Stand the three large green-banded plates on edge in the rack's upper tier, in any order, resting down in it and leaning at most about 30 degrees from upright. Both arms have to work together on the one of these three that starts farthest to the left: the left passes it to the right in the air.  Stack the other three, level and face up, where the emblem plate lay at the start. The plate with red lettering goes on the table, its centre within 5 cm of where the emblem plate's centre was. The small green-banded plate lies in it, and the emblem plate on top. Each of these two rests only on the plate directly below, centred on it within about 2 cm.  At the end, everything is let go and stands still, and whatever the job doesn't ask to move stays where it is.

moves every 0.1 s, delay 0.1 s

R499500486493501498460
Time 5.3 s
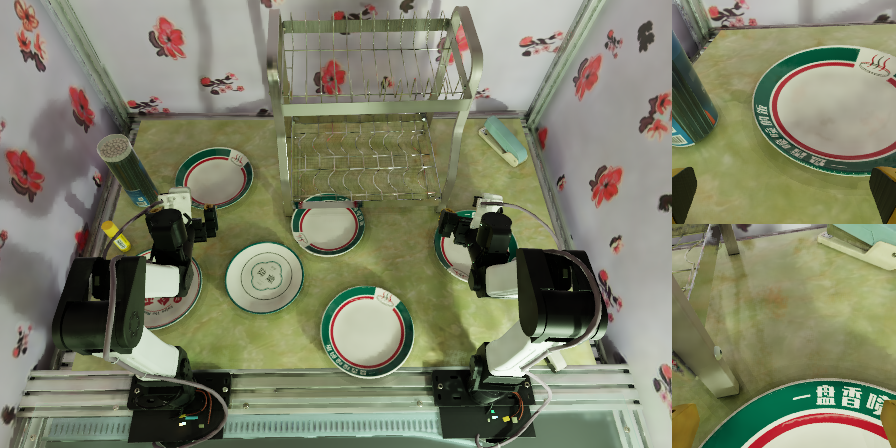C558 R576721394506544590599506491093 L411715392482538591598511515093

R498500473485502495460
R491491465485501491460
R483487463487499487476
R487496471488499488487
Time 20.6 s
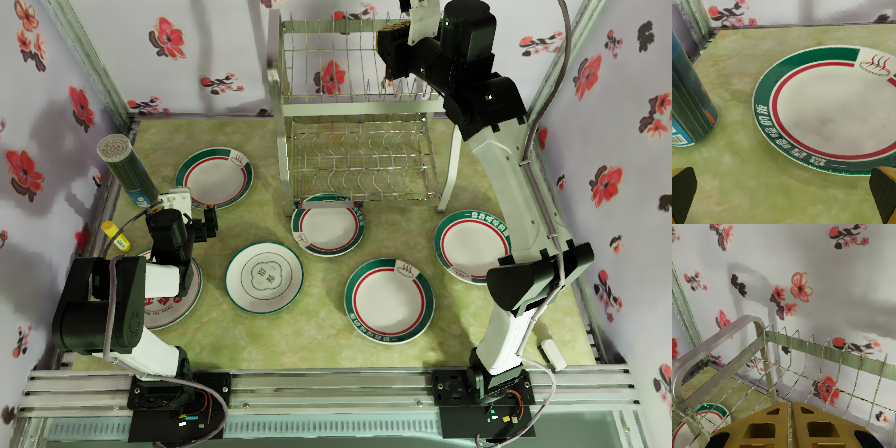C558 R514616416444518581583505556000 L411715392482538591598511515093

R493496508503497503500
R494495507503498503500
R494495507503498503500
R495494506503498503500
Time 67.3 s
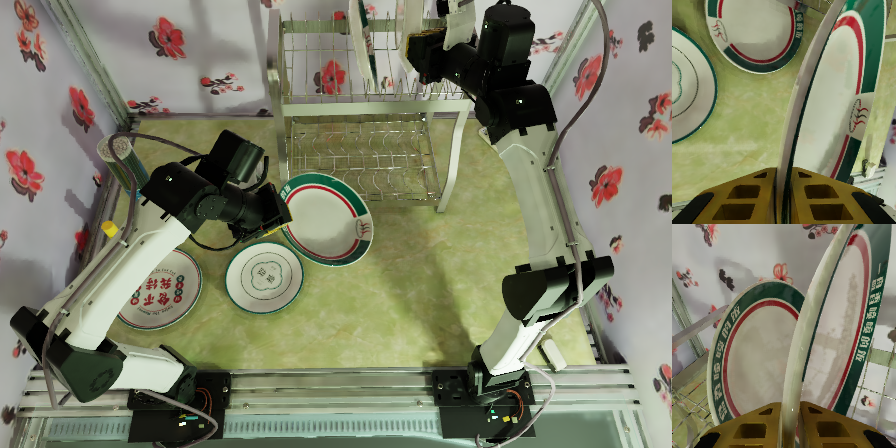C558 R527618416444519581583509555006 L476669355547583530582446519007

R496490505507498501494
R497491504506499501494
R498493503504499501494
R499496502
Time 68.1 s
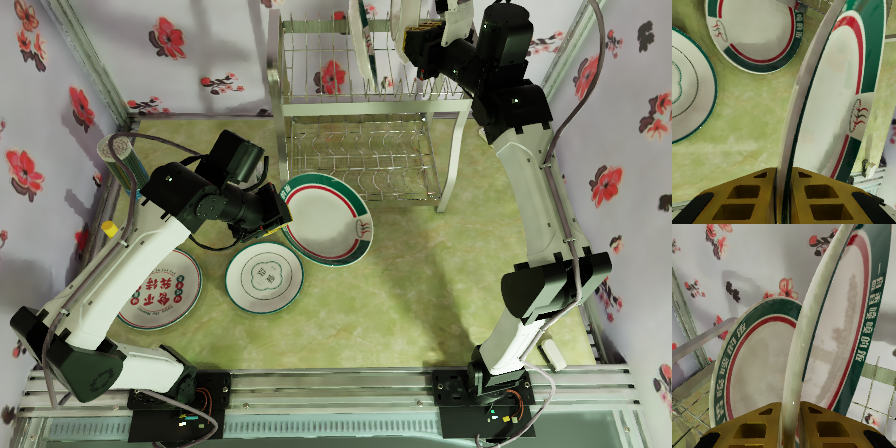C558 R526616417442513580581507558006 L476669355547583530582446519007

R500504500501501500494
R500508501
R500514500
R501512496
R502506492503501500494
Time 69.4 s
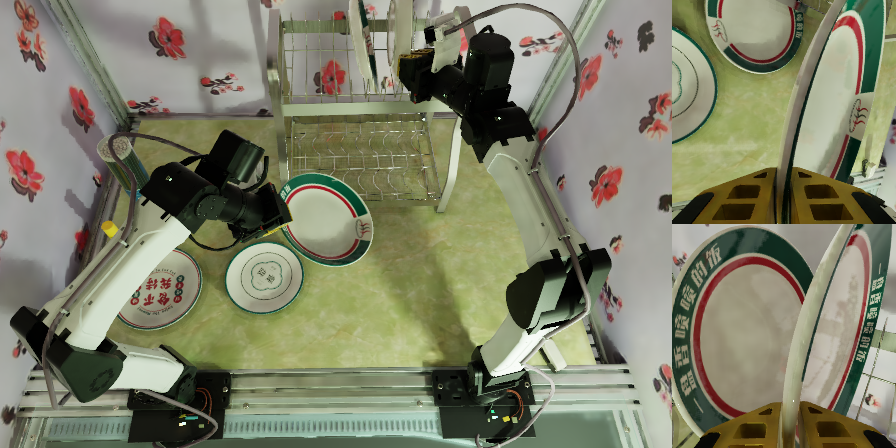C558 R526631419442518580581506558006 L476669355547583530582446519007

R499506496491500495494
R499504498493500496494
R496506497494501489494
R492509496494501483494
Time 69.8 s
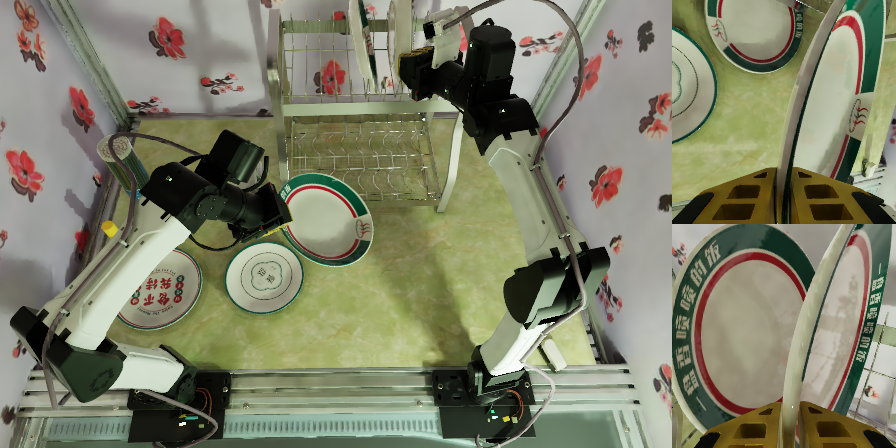C558 R526630419443523579581506558006 L476669355547583530582446519007

R493510495494501484494
R496511493495501488494
R500511493495501492530
R501510494495501495530
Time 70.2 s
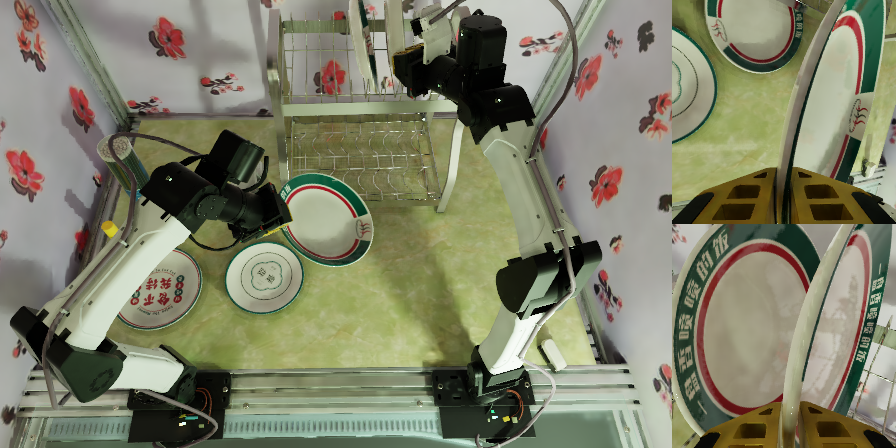C558 R523630419445529578581497558011 L476669355547583530582446519007

R500511494494501496520
R500520494491501496500
R500523494489501496500
R502523494489501497500
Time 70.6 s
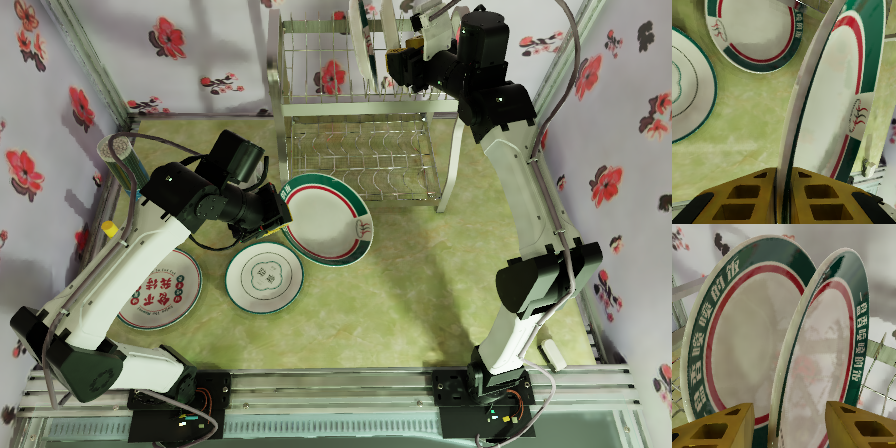C558 R523627419445526579581494558035 L476669355547583530582446519007

R506520489489501497500
R509518485490501497500
R514510476492501498500
R518503467494501498500
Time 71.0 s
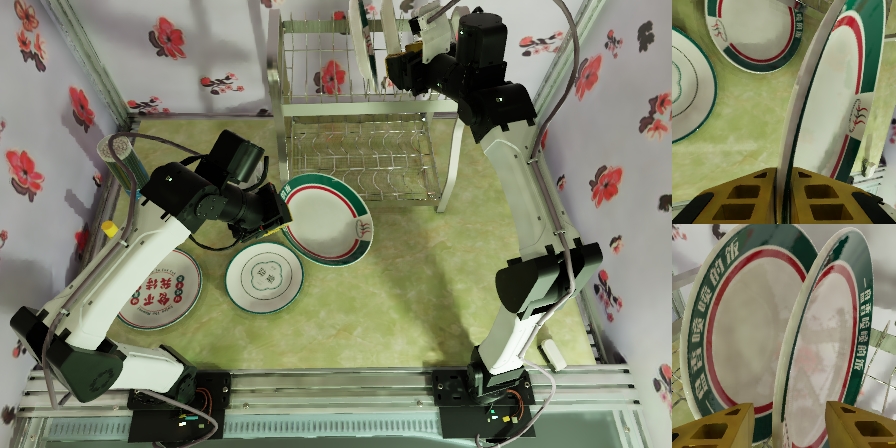C558 R523629418446530579581495558035 L476669355547583530582446519007

R518499454499500493513
R519498449504500487513
R516504458504501486506
R505515462503499485500
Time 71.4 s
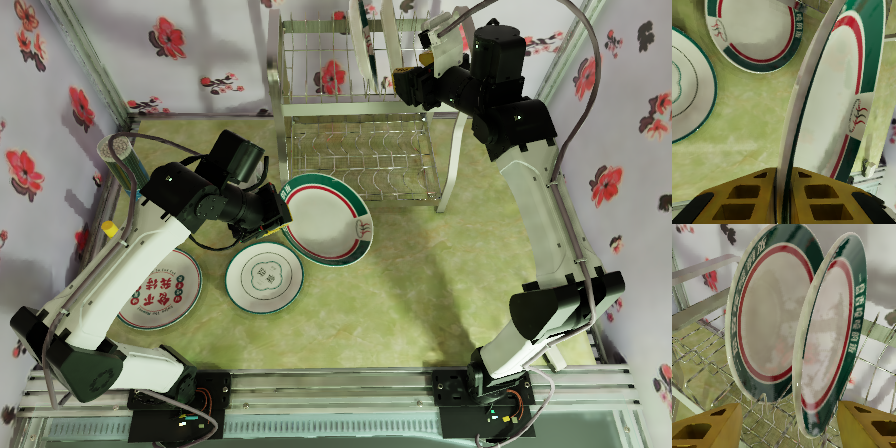C558 R528625406448530580581487557048 L476669355547583530582446519007

R493528464502497484500
R488535466501497483500
R490530465504497483500
R494522464507498484500
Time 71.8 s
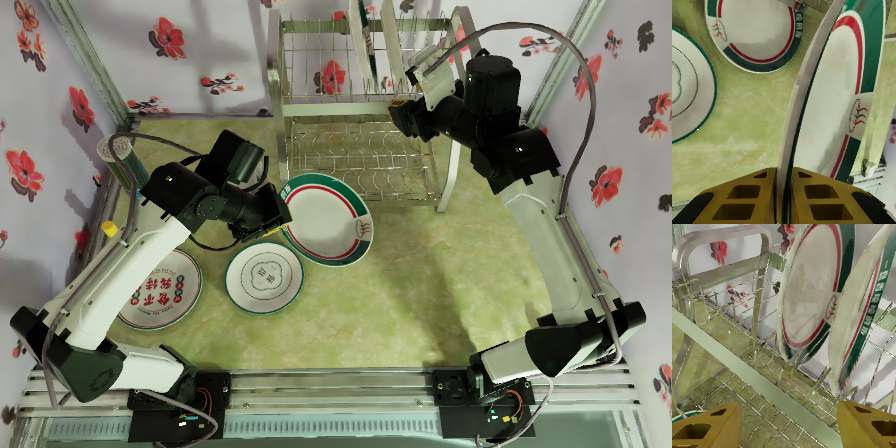C558 R525631396449534579576475560048 L476669355547583530582446519007

R496520463508498485500
R497519463509498485500
R498521464509498485500
R499524463509499485500
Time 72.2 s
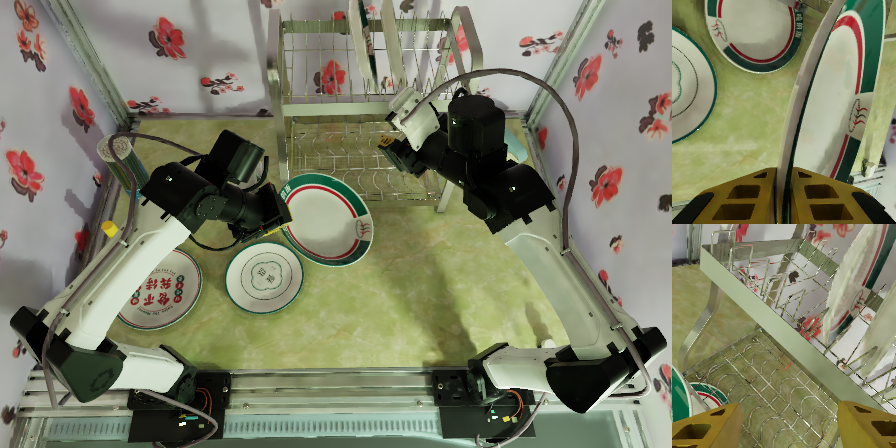C558 R521638382450536579567457561048 L476669355547583530582446519007

R503518476506500489500
R504517476506501490500
R504520474507500489500
R501528465507499487500
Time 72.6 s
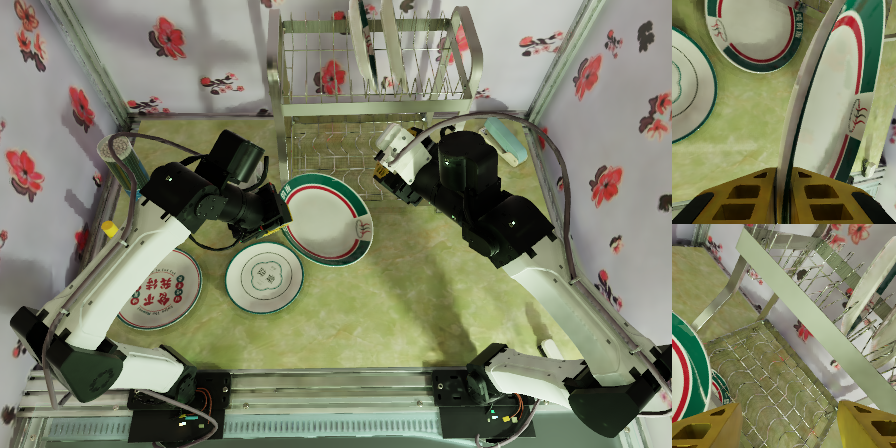C558 R519643372451535580559445559048 L476669355547583530582446519007

R503521474505499490500
R505520476506500490500
R505524475506500489500
R502532467506498486500
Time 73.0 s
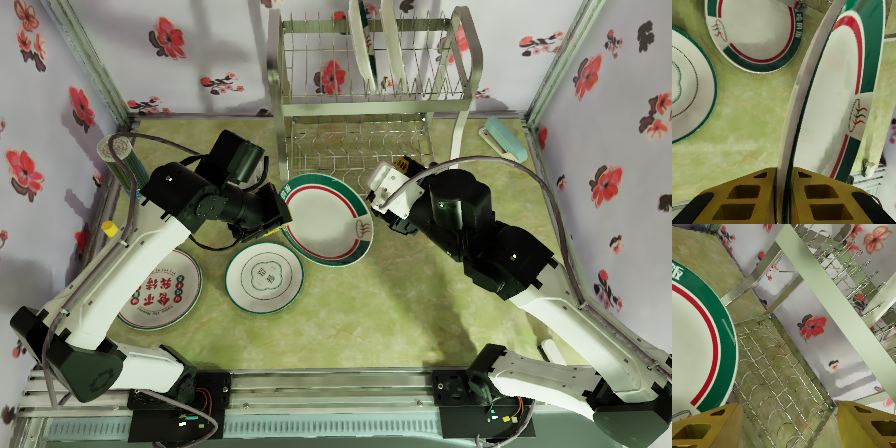C558 R518649362451534580550435558048 L476669355547583530582446519007

R504524476505499489500
R507523478506499489500
R507525475507498488500
R505529469507496486500
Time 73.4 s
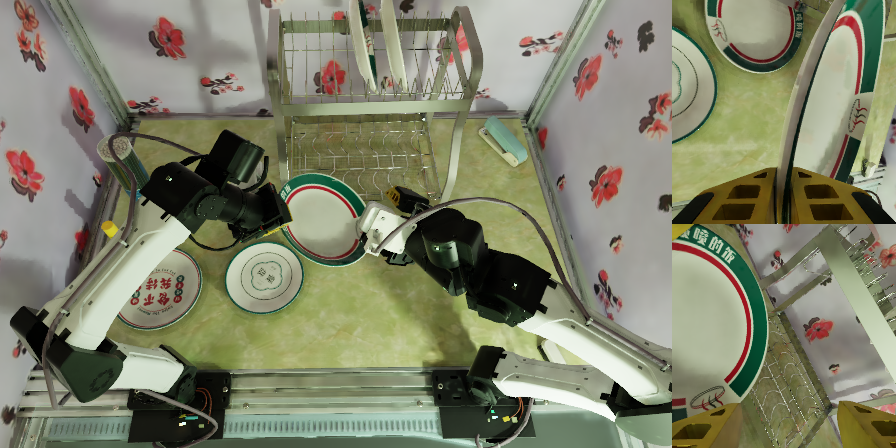C558 R516655351449533579539427556048 L476669355547583530582446519007

R500525466510493488500
R498522468511492490500
R498520474511493492500
R498522487507496493500
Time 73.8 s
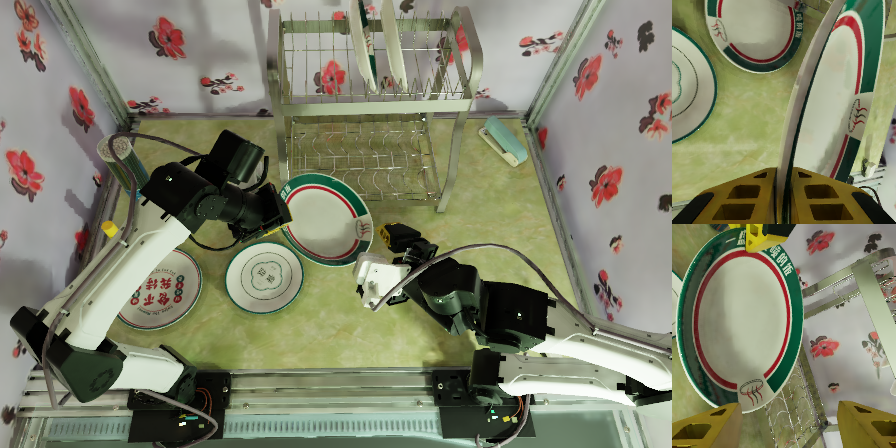C558 R513661338441531575523418552048 L476669355547583530582446519007

R499525497504500494500
R499527501502500494500
R499527501501500494500
R498524500500499495500
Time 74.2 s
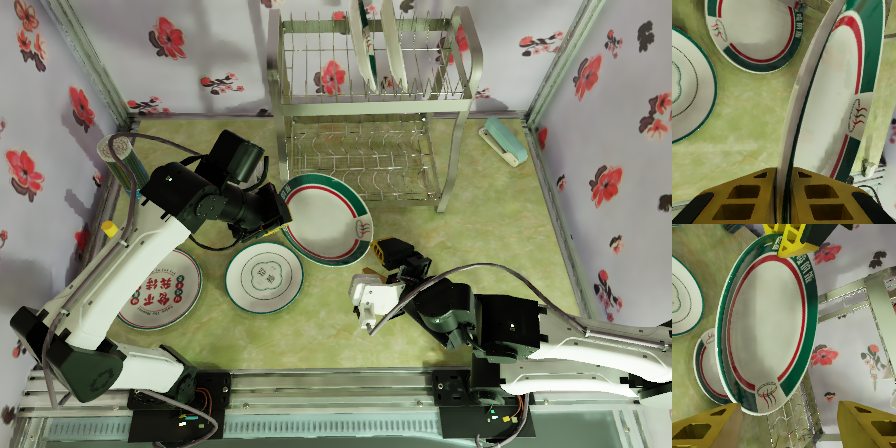C558 R512666336440530574518414549048 L476669355547583530582446519007

R498522499500499495500
R498521499500499495500
R498522498499499495500
R498522498499499495500
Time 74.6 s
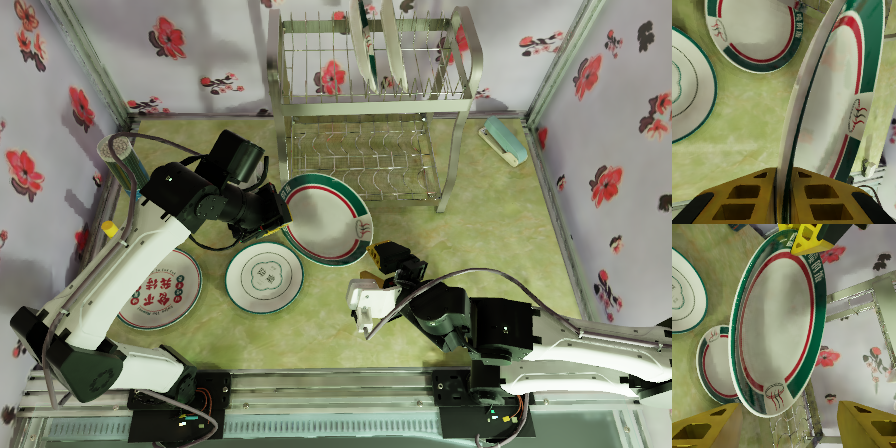C558 R511669336440530574516413548048 L476669355547583530582446519007

R498522498499499495500
R499520499499499495500
R500518499499499496500
R501516499499500496500
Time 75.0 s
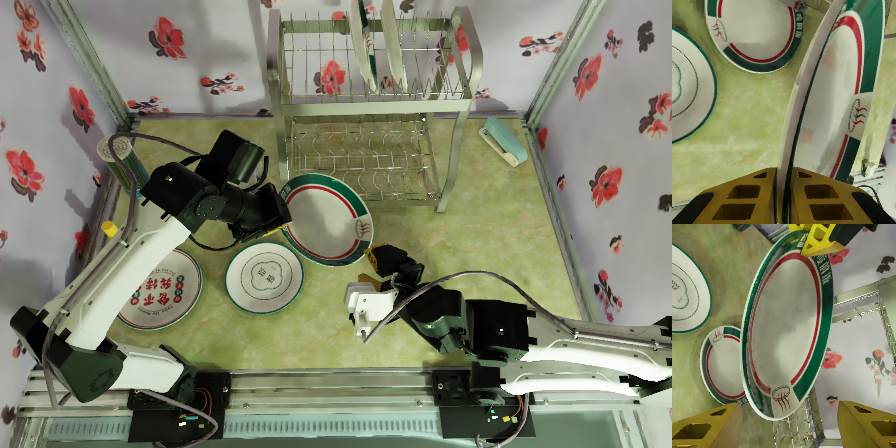C558 R510670335439530574515413547048 L476669355547583530582446519007

R502516499498500496500
R502515499498500496500
R502515500498500497500
R502513500498500497500
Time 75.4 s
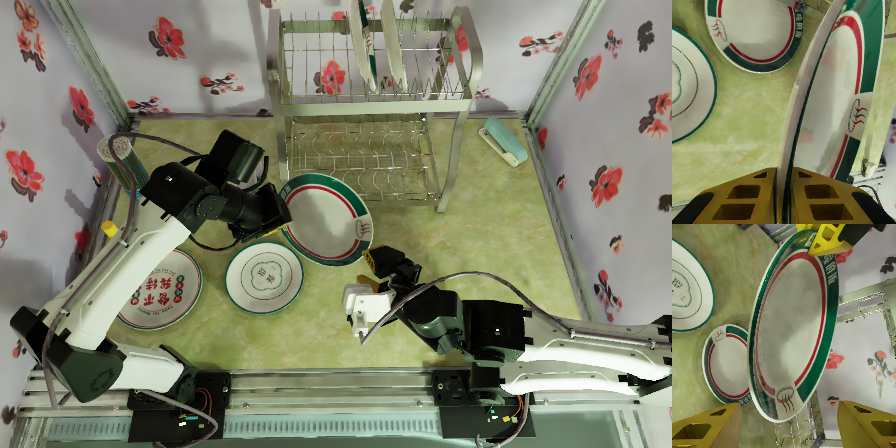C558 R510672335440531573513413547048 L476669355547583530582446519007

R502509500
R501504499
R501504499
R501504499
R501503499
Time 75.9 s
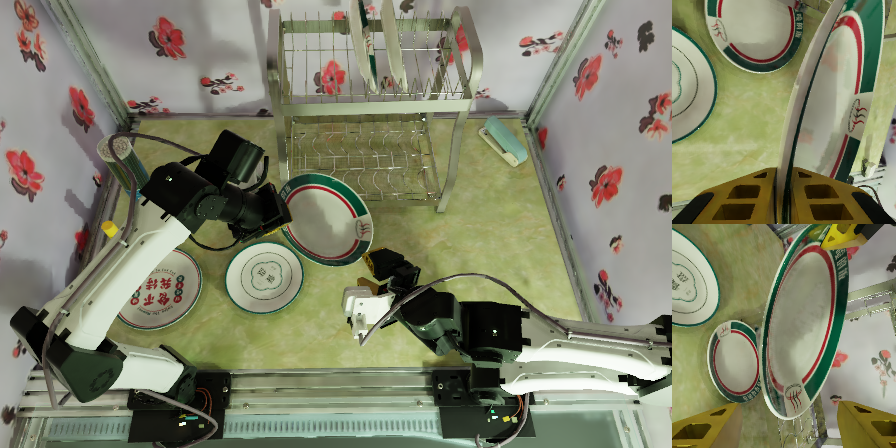C558 R510674335440533573511413548048 L476669355547583530582446519007

R501502499
hold
hold
hold
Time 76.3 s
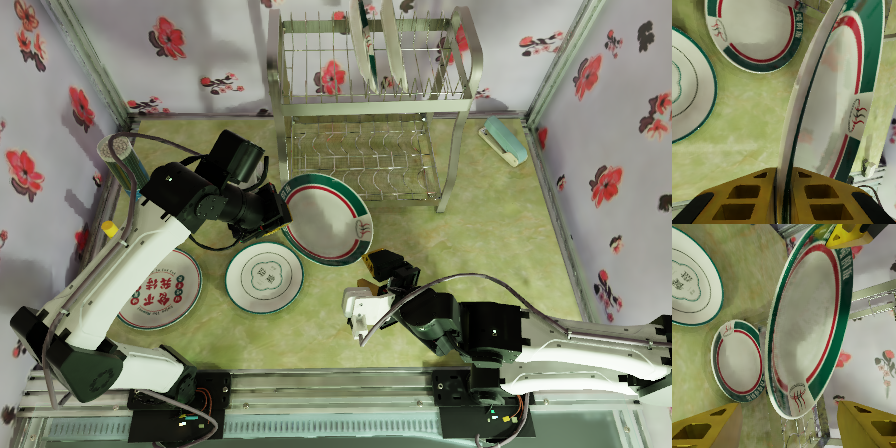C558 R510675335440534573511413549048 L476669355547583530582446519007

hold
hold
hold
R493500502501499504500
R485502503501498507500
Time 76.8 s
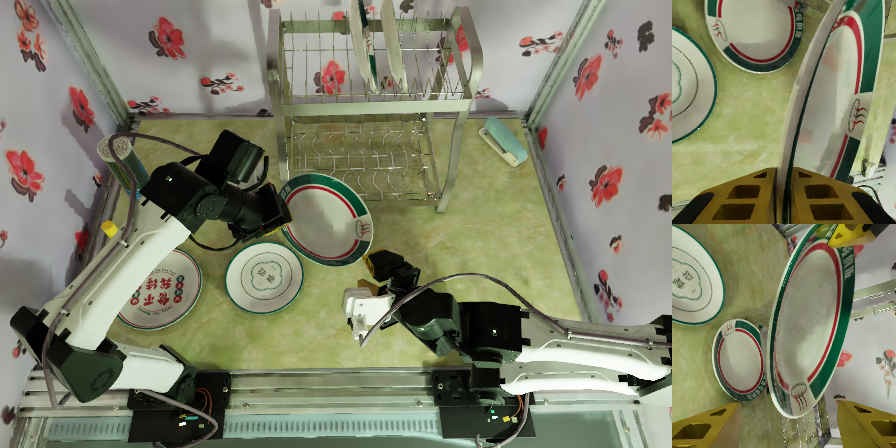C558 R510676335440534572510414549048 L476669355547583530582446519007

R480505507501497507500
R477503512501498507500
R482497511502498506500
R484497510502498504500
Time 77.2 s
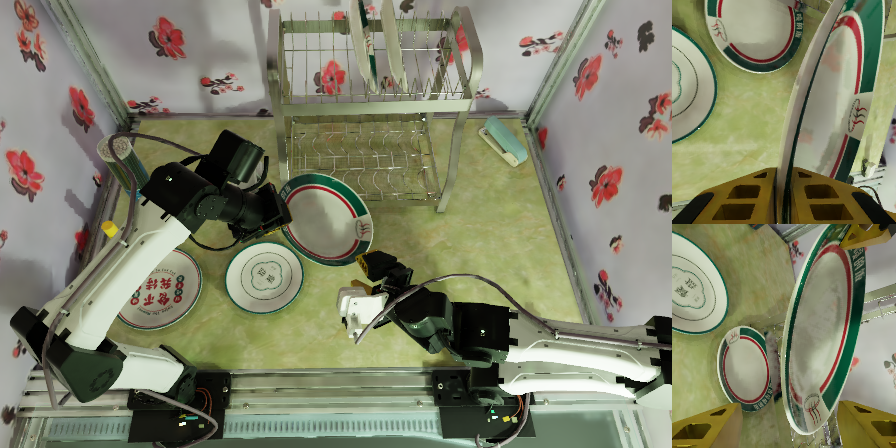C558 R507680337439533572513415551048 L476669355547583530582446519007

R487497510503499502500
R488497512503500502500
R490499511503500501500
R492497509503499502500
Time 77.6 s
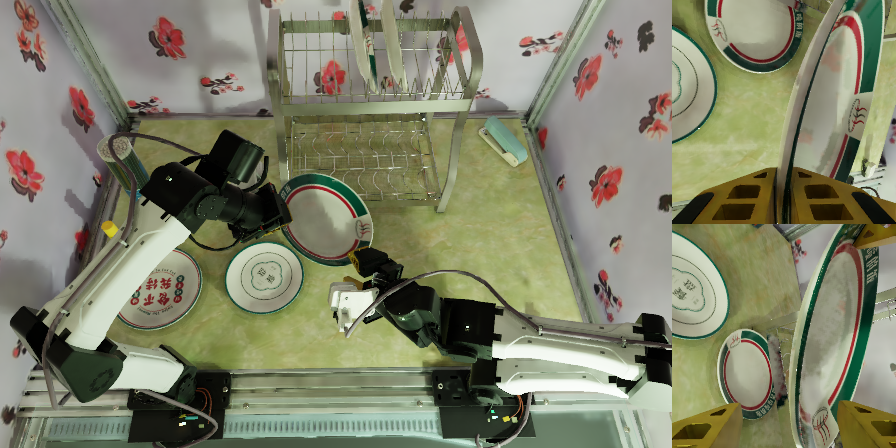C558 R504682339439534571513415551048 L476669355547583530582446519007

R493497508503500501500
R494500508
R494502509502501499500
R495501509
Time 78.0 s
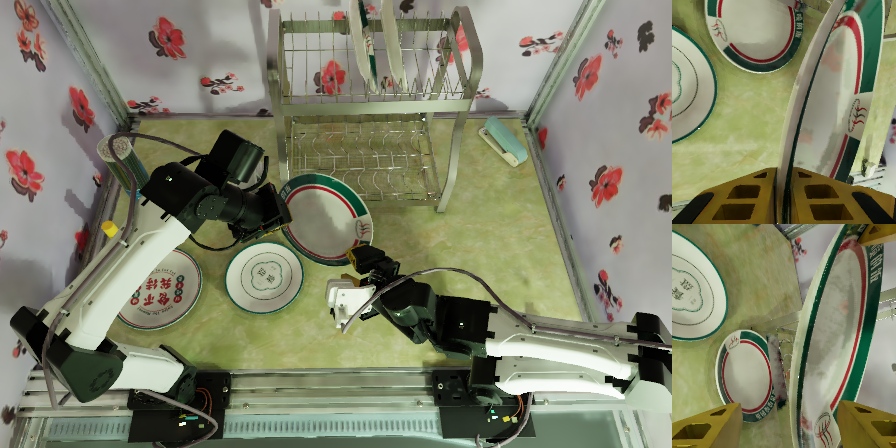C558 R503683341439534572513415551048 L476669355547583530582446519007

R495499507503500500470
R495496505503500501470
R496495504503499501485
R496496504
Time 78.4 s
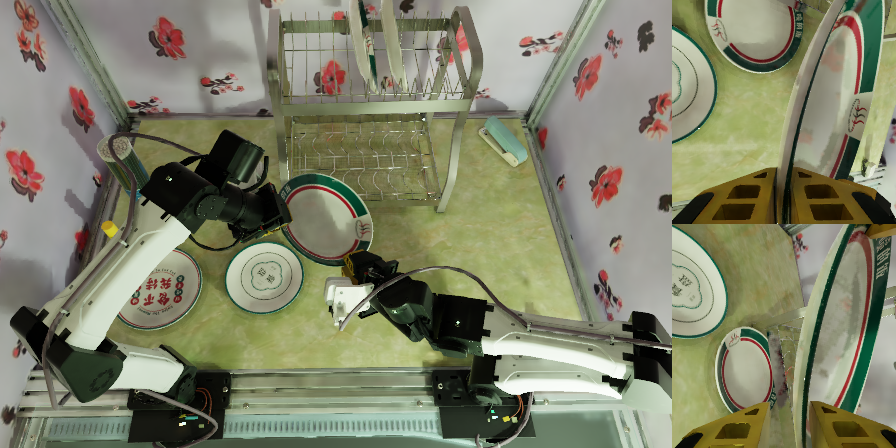C558 R503684342440535572512415551018 L476669355547583530582446519007

R496496504
R496496504503500501500
R497496504502500501482
R498497503502500500482
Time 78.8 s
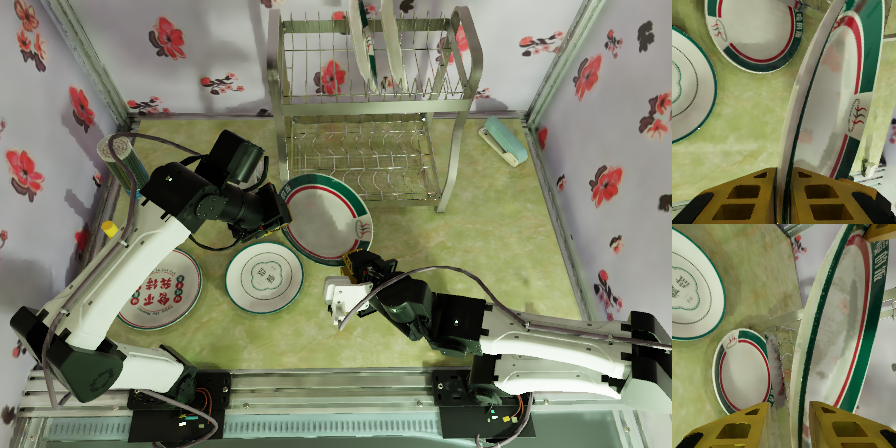C558 R502683342440534572512415551018 L476669355547583530582446519007

R499499501501500500495
R499499501501500500495
R499499501501500500495
hold
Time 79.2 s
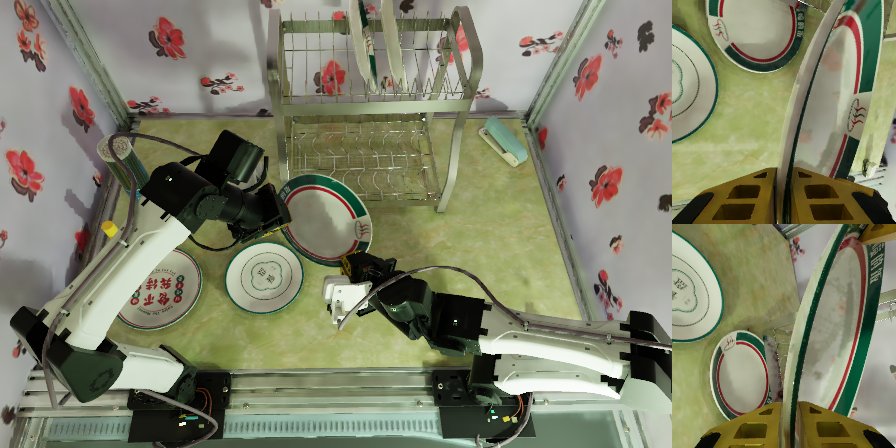C558 R502683343439533572513414550006 L476669355547583530582446520007

hold
hold
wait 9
L501500500500500499524
L501499500500500499524
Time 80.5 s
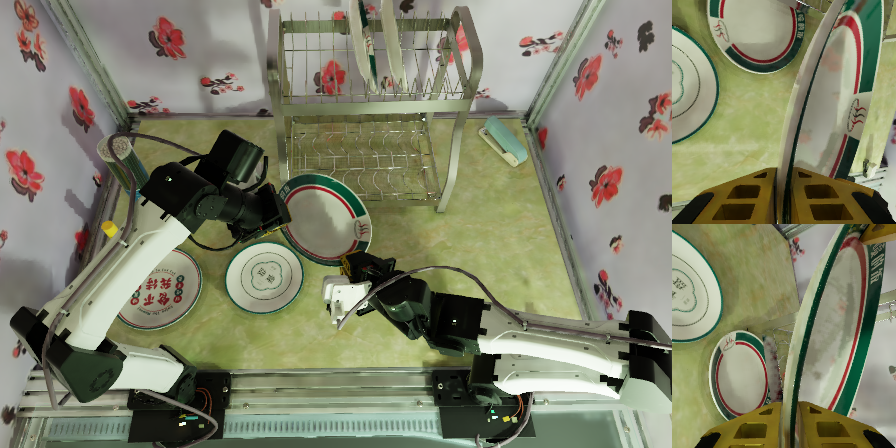C558 R501683343439533572512414550006 L476669355547583530582446519009

L501500500500500500517
R501494500 L498505500498499503500
R501494500 L498505500498499503500
R501494500 L498505500499499503500
R501494500 L489497490496502504500
R501494500 L481489480494505504500
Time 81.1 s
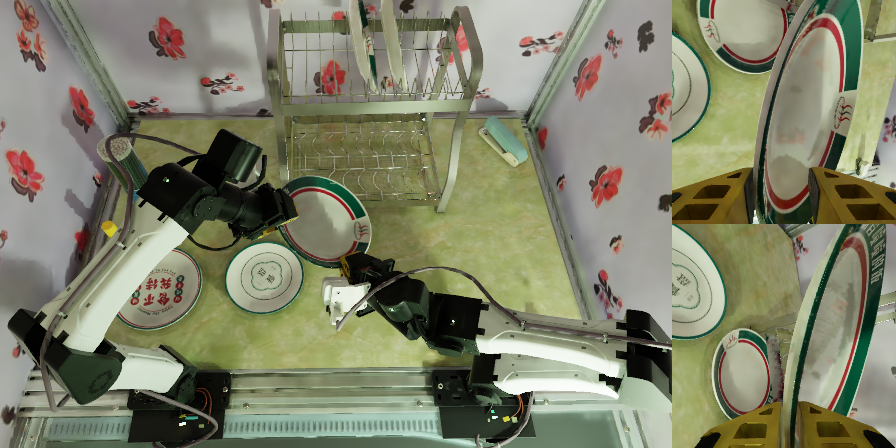C558 R501684343440534572510414550006 L477668355549581531581444519029

R501494500 L480488478494505504500
R500495500 L469492482496503502500
R500495500 L458498486497500500500
R500494500 L455500489498499500500
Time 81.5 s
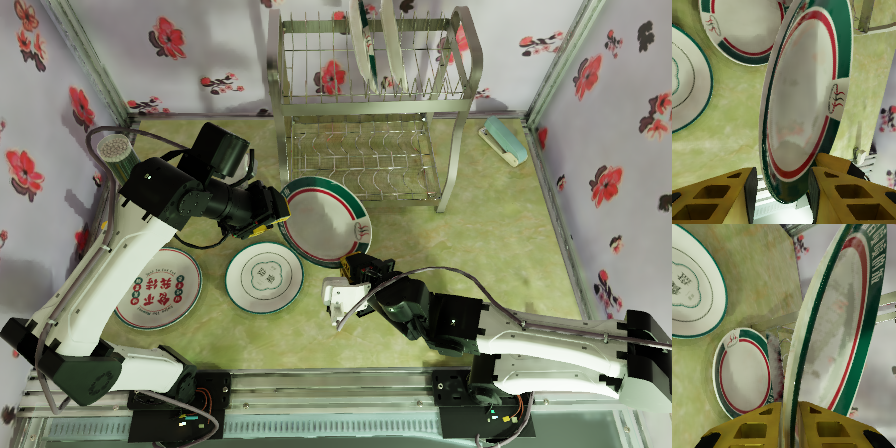C558 R502685343440535572510414550006 L473662353551580530580442518029

R502491501497501504495 L457512485497499500500
R503488501493501506495 L460524482494499501500
R504486502489502508495 L458532482493498501500
R502485502490502508495 L469524484494499501500
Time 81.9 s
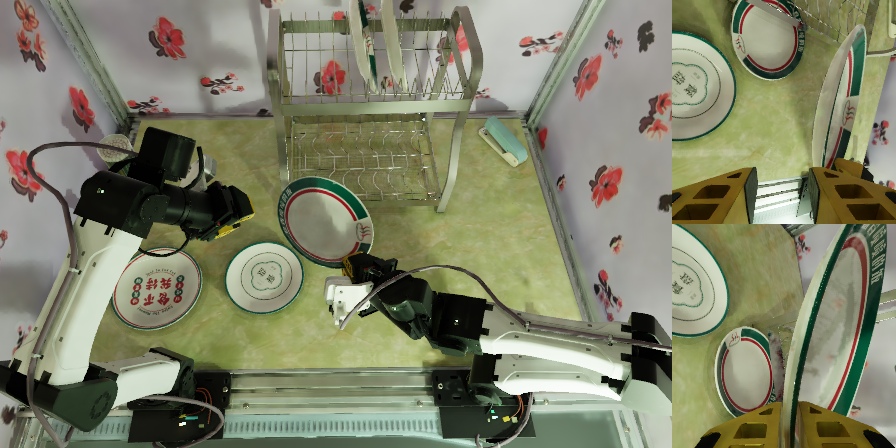C558 R503684343440536571511416552006 L458662352551578536576439522029

R504474503491503511495 L471524482495499500500
R506465505491503514495 L471527481495499499500
R510456508490505516495 L464532480494496499500
R507462507492504514495 L475525482494499499500
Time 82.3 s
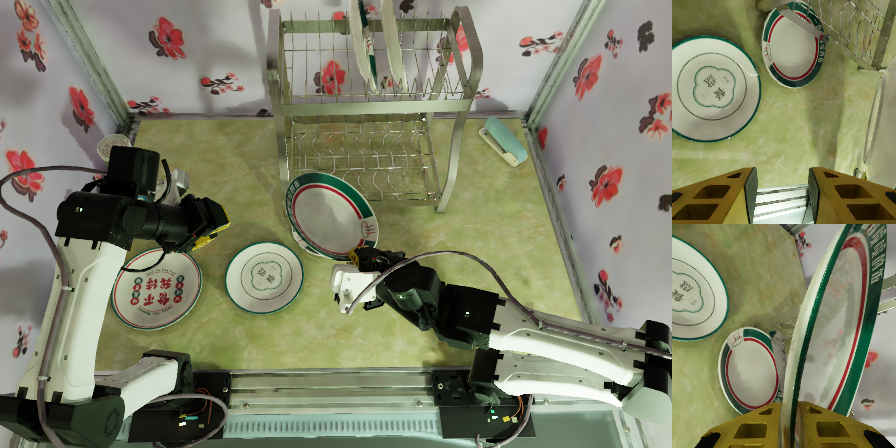C558 R505681344439538570517421558006 L449667350550577539574438527029

R508462504492503515495 L478525480495499499500
R510463503490503515495 L477527479496498498500
R514460503489503516495 L472531477496496497500
R517453503489504518495 L473530477496496497500
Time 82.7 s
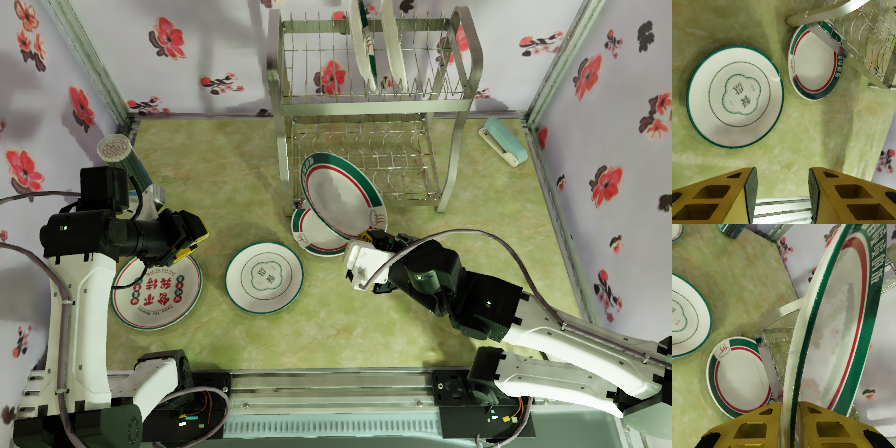C558 R509668347438536570531429563006 L437674348546577544570438534029

R518451501490504519495 L477530477496497497500
R518452499489503519495 L480531476497498496500
R518454497489502518495 L482530476498498496500
R518456496488502518495 L484530476498497496500
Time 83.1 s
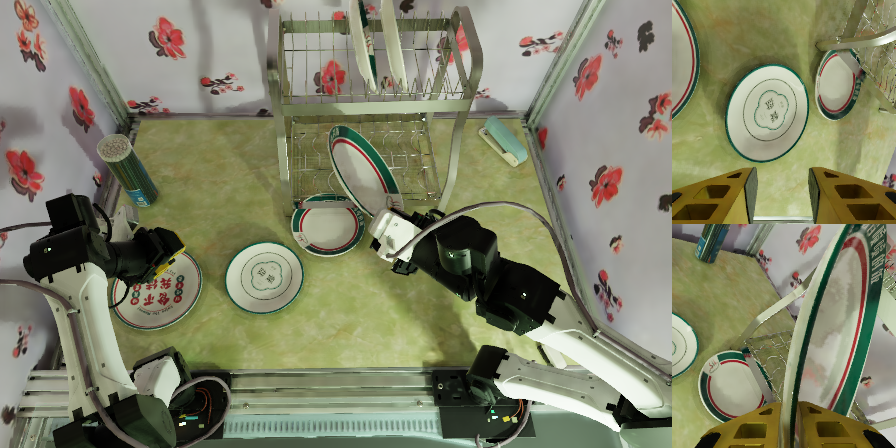C558 R516654349438531572547441566006 L425682344541576551566437541029

R517456494488501518495 L485529477498497495500
R510469494491499514495 L495521481498500495500
R509468494491499514495 L496521481498500494500
R509467495490499514495 L494523480498499493500
